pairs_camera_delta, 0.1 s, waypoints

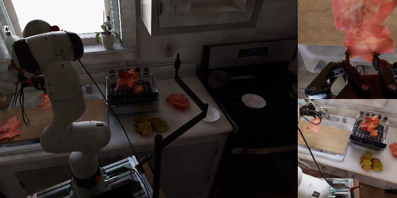R -574 -48 1310, 13 64 76, -97 22 -2, 51. Camera 936, 1 -79 -61

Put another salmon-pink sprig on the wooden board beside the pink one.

position x=-49 y=+17 z=+21 rotation rx=-2.0 ry=-1.5 rz=+0.1 grip=-9
